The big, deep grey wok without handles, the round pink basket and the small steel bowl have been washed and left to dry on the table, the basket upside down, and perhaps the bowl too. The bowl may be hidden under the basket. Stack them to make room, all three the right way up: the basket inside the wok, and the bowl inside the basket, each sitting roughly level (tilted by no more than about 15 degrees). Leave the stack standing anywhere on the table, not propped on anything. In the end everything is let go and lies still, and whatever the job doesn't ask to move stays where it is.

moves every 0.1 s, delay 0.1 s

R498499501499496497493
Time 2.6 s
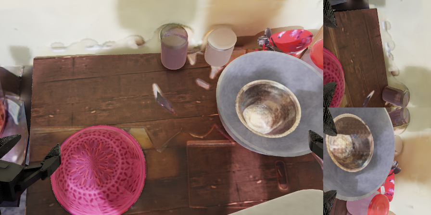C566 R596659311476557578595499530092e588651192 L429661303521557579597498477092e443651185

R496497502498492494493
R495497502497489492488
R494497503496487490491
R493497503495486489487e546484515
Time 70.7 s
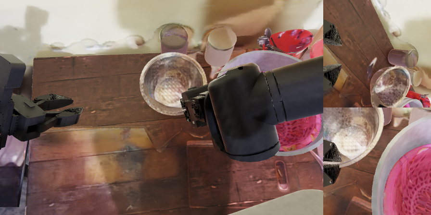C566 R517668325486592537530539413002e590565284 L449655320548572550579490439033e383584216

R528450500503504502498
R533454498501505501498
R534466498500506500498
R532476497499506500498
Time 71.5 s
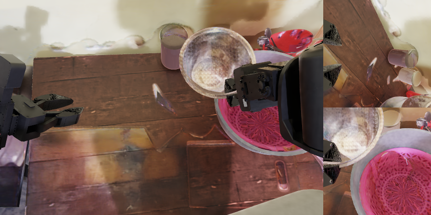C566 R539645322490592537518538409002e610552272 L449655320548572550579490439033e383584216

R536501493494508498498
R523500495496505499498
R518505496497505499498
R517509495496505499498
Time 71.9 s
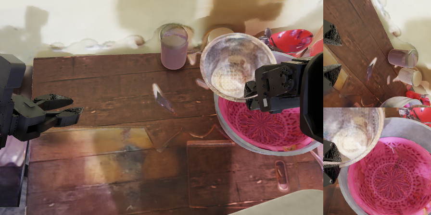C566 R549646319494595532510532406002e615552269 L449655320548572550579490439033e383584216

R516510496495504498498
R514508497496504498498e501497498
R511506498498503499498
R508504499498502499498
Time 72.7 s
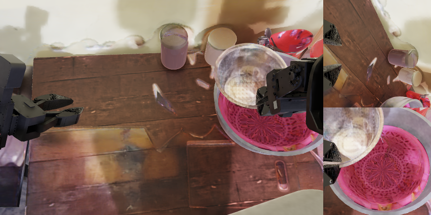C566 R556650317498597525505525403002e617552267 L449655320548572550579490439033e383584216

R507504498498502499498e498496499
R504503498e498495499
R504501500
hold
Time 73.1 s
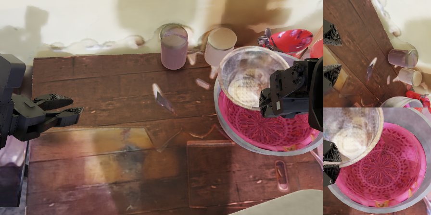C566 R558651316499597524503524403002e617551267 L449655320548572550579490439033e383584216

hold
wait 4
R507509496497503498498
R514519493493506497498
R518527490491507497498
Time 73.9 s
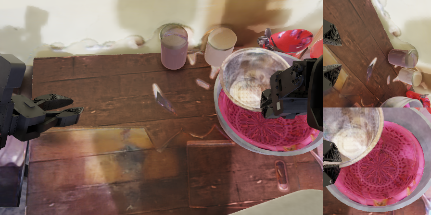C566 R561655315502598520500520402002e616552268 L449655320548572550579490439033e383584216

R519528489491508497498
R516529489492508497498
R512526492493506497498
R508519494495504498498
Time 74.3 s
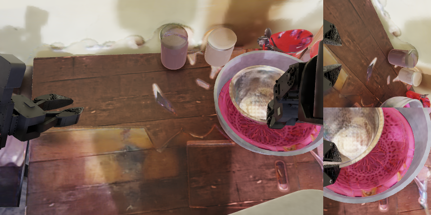C566 R566664312506599510491510401002e615556271 L449655320548572550579490439033e383584216

R506516496496503499498
R505515496496503499498
R504514496497503499498e494502505
R503511496497502499498e494501504
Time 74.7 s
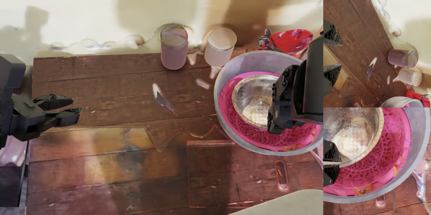C566 R568670310508600504487505401002e613559273 L449655320548572550579490439033e383584216

R504506498
R502505499499501500498
R502506498499502500498
R502507498
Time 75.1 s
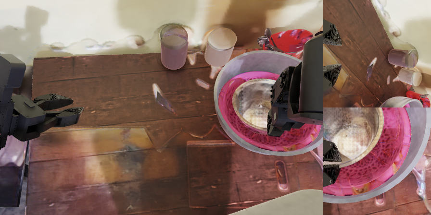C566 R569673310508600502485503401002e612560274 L449655320548572550579490439033e383584216

R502507497498501499498
R502506497
R502506498498502499498
R502504498
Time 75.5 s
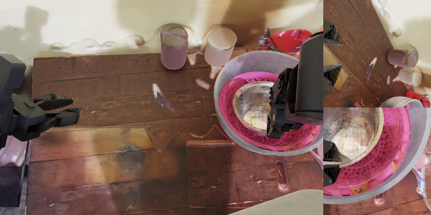C566 R570675309509600500484502401002e611561275 L449655320548572550579490439033e383584216

R501502499
hold
R501501499
R501501498
R501501498
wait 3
R500501500500500500530
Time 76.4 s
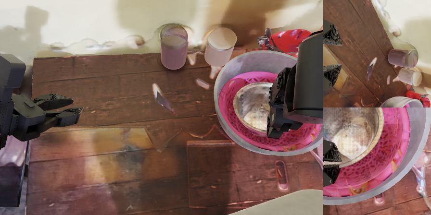C566 R570676309510600500483501401002e611561275 L449655320548572550579490439033e383584216

R501501501500500500530
R500494505500500500524
R499487507500500500509
R498469508
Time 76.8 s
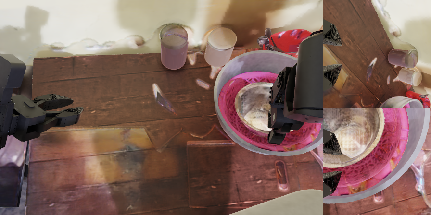C566 R570674309510599498482500402031e611559274 L449655320548572550579490439033e383584216

R498455506
R495443506
R495438506
R496461506503499501500
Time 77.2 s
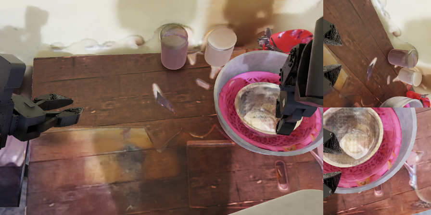C566 R570657309510599497482499402031e611552272 L449655320548572550579490439033e383584216

R498486506503499501500
hold
R499499501
hold
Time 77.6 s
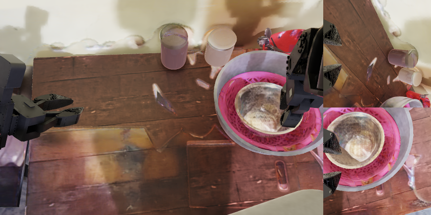C566 R569651311510600499483501401031e611547269 L449655320548572550579490439033e383584216

Re498495498
R500499501e498495499
R501499501
hold
hold
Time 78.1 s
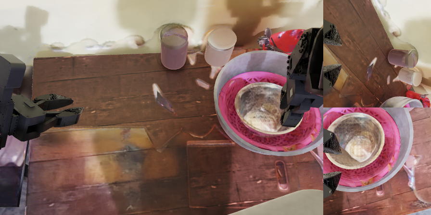C566 R569650311509600499483501401031e611546268 L449655320548572550579490439033e383584216

hold
hold
hold
hold
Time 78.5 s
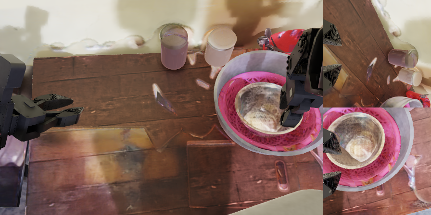C566 R569650311509600499483501401031e611546268 L449655320548572550579490439033e383584216

hold
hold
hold
hold
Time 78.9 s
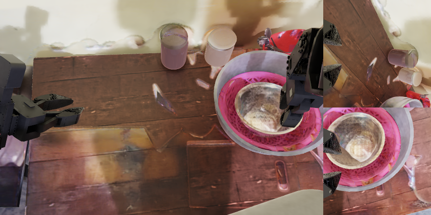C566 R569650311509600499483501401031e611546268 L449655320548572550579490439033e383584216

hold
hold
hold
hold
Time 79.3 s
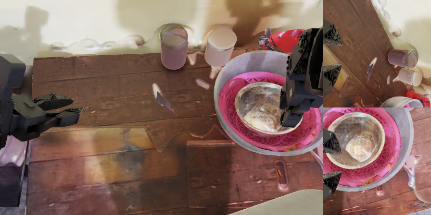C566 R569650311509600499483501401031e611546268 L449655320548572550579490439033e383584216

done
